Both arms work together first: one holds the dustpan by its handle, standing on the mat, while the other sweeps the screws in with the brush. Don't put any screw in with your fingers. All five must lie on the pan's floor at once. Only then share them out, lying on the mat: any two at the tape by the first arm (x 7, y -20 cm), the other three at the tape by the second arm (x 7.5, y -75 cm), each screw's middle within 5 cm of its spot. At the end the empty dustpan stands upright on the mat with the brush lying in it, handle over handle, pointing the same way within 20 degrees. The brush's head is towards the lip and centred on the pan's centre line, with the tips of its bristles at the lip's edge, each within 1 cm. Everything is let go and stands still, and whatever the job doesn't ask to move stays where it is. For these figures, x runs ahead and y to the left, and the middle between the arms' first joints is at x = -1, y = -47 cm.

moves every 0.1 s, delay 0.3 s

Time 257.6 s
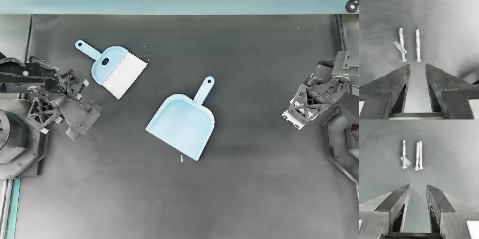C574 R565683304500600500430501428015 L426690308501600499442500419014

L508494543497497493500
L508493544497497493500
L508494544497498493500
L507494544497498494500
L506494544497497494500
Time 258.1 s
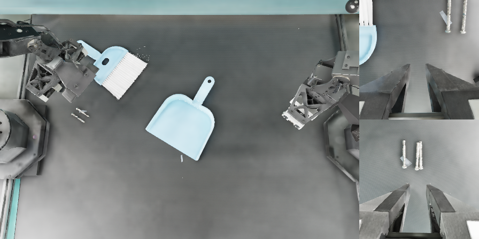C574 R565683304500600500430501428015 L428688323508600494443500418014

L506493541497498494500
L505493537498498494500
L504493531498498495500
L504494521499498496500
L504494519500498497500
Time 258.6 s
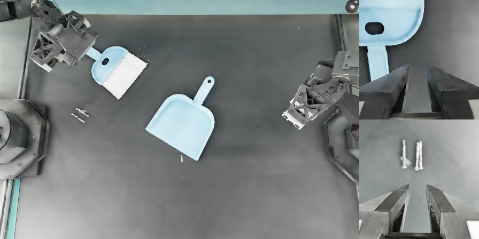C574 R565683304500600500430501428015 L429687340515598488443499418014

L504494518500499497500
L503494518500499497500
L502494516500499497500
L502494515501499497500
L502494515501499497500
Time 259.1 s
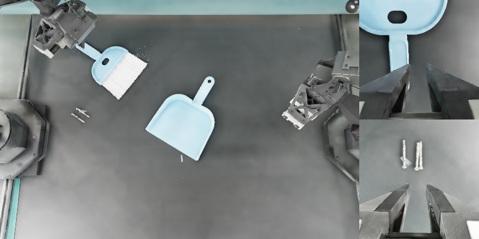C574 R565683304500600500430501428015 L430687347519597485444498417014

L503493515501499497500
L502493514
L501494511
L502494509
L501493507
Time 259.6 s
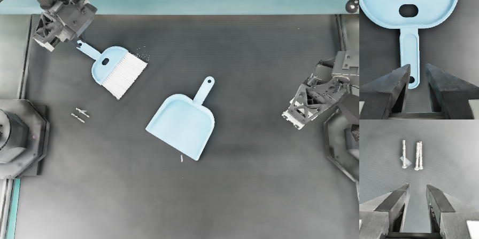C574 R565683304500600500430501428015 L431686351520597485443499418014

L501493507
L501494507
L501494507
L501495505
L501496503
L500497501
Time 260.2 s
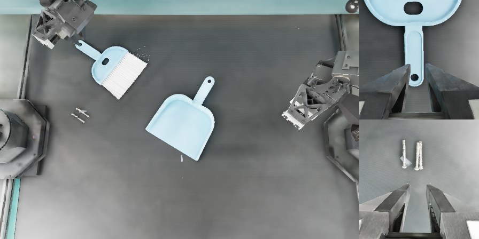C574 R565683304500600500430501428015 L431686353521597485444500417014

L500498501
L501498501
hold
hold
hold
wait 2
